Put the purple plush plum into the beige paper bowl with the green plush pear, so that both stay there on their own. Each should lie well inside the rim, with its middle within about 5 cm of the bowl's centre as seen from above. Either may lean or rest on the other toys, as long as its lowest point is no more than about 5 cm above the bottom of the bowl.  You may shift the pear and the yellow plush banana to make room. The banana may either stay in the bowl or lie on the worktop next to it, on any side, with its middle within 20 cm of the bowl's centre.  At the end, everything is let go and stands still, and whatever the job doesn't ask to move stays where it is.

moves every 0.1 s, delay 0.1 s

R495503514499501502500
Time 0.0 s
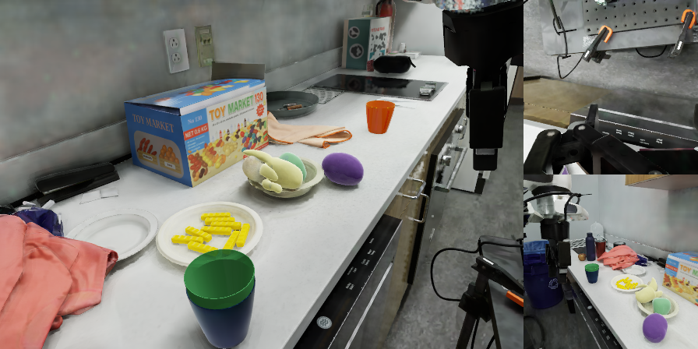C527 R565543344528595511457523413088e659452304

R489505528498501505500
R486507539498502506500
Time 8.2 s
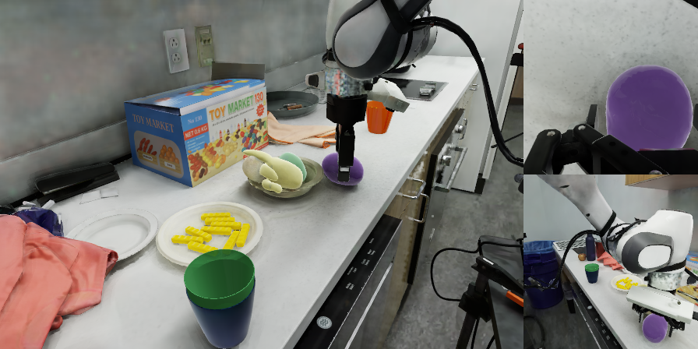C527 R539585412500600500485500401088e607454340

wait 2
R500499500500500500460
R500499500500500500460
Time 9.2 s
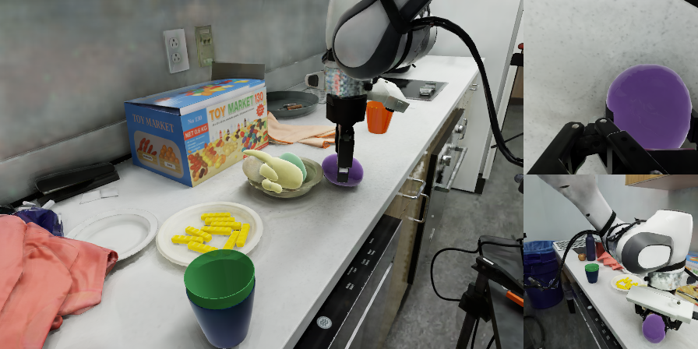C527 R539585412500600500485500401061e607454340

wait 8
R500486500500495500490
R500472500500489500490
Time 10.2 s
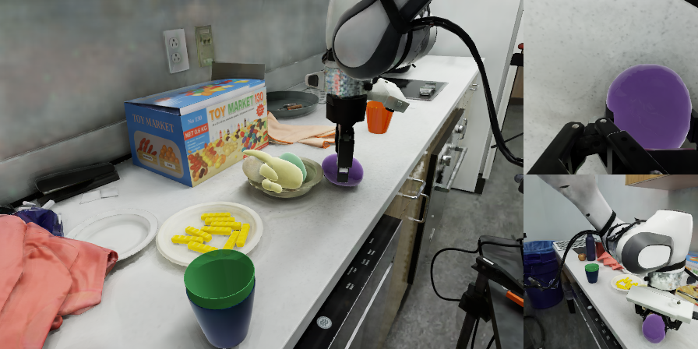C527 R539584412500600500485500401061e607454340

R499465499500483500490
R500463498500478499490
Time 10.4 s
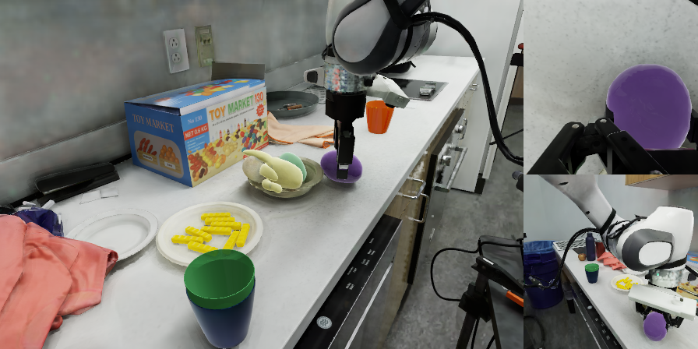C527 R538580413499600500493500400061e608453339

R501466498500476499490
R502469498500475498490
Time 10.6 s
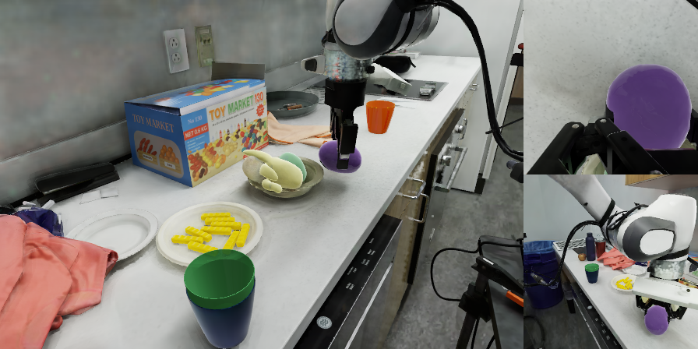C527 R537575412498600500505500400061e611452337

R501473498500474497490
R500475499500474497490
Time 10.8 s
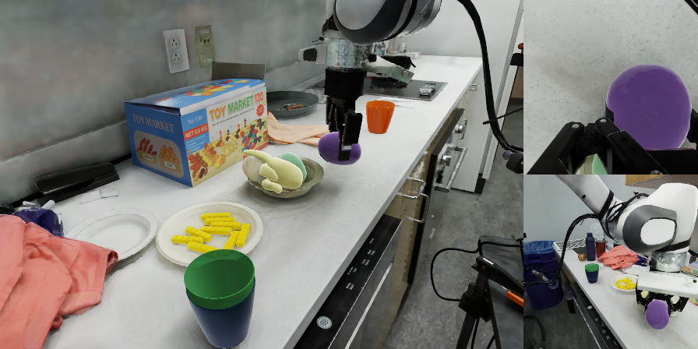C527 R536571412497600499517500401061e612451336

R497478499502474497490
R495480500503474498490
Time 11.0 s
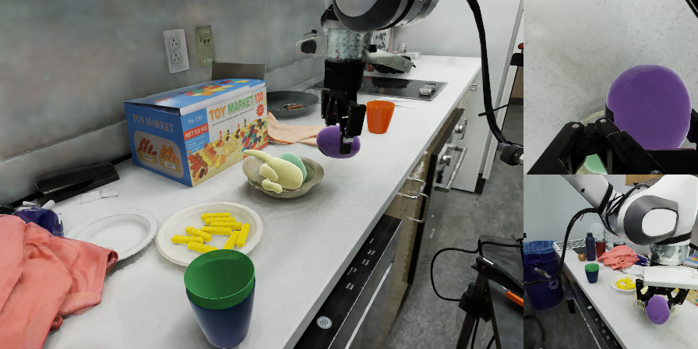C527 R535567411497600499530500405061e613451335

R494484500504474499490
R494486500505474500490
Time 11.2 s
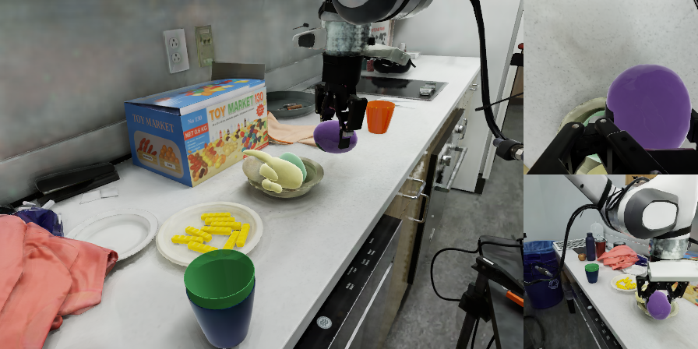C527 R533565411496600500542502409061e614450335

R493488500506474501490
R490489500507475502490
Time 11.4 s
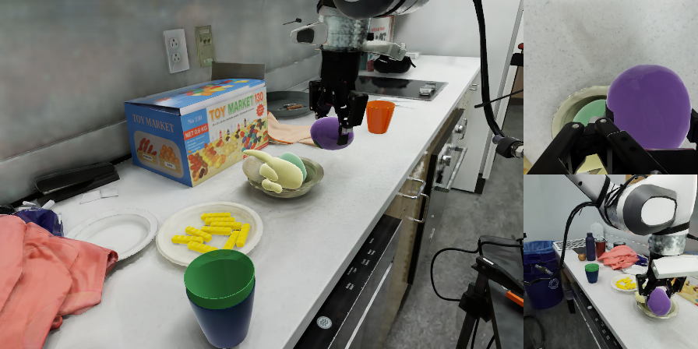C527 R531563411494600501554504416061e615450334

R488491500508475503490
R486493499508475504490
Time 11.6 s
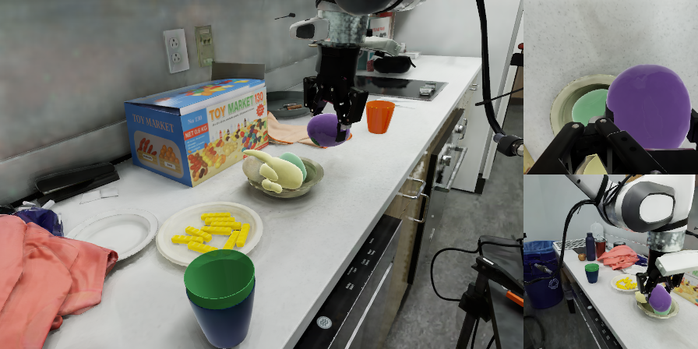C527 R529561411492600503564508423061e615450334

R487495498508476504490
R489496497506479503490
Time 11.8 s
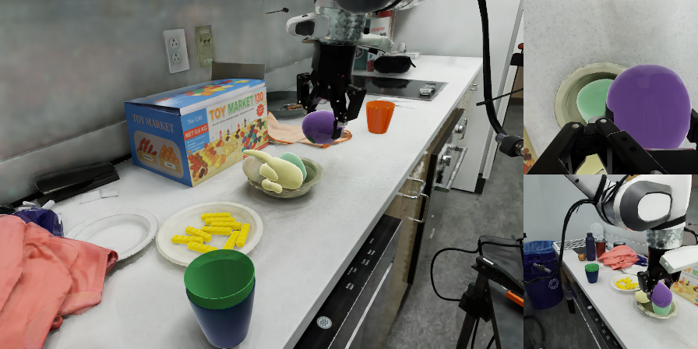C527 R526560411489599506573512432061e615450333

R491497496505482503490
R495498496503488502490
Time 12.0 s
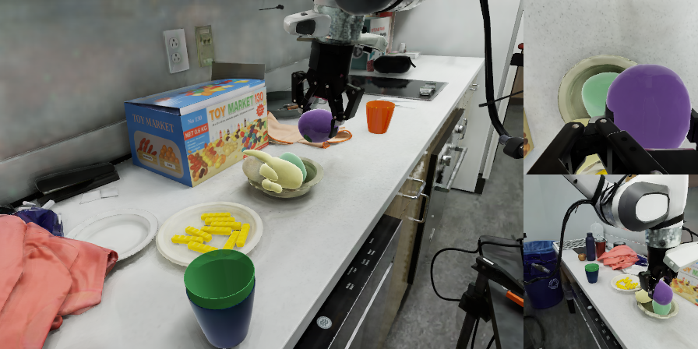C527 R525559411487599507579515440061e615450333

R495499495503490502490
R494499494503490503490
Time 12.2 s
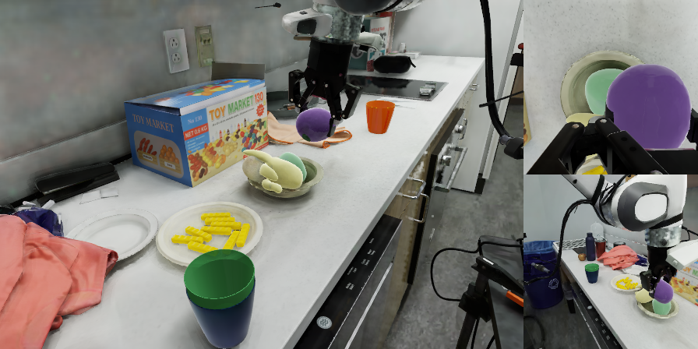C527 R524559411486599508582516445061e615450333

R492498493503489503490
R491498493503488503490
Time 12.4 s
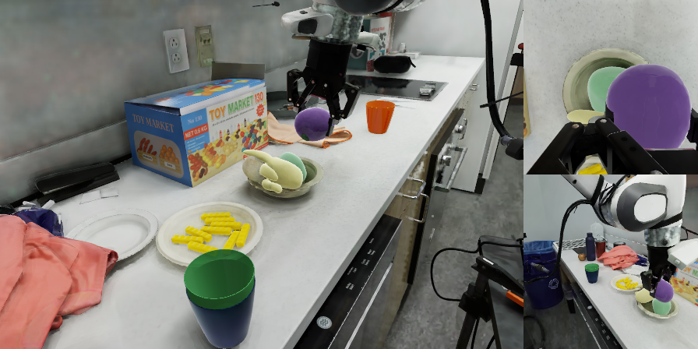C527 R523559411484598509584518449061e615450333

R494499493502491503490
R497500494501495502490
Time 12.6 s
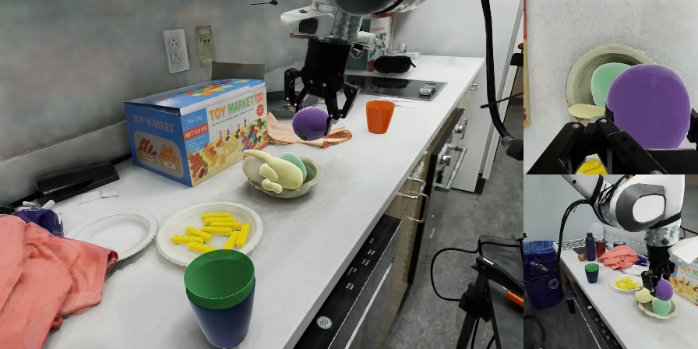C527 R521558411483598509587519454061e615450333

R499500494
R500500494
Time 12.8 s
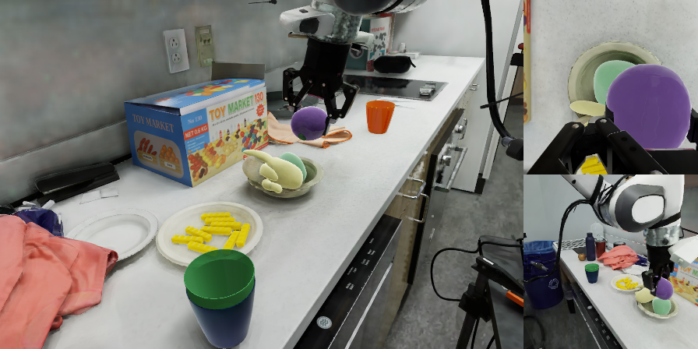C527 R521558411482598509587520456061e615450333

R500500494
R500501494
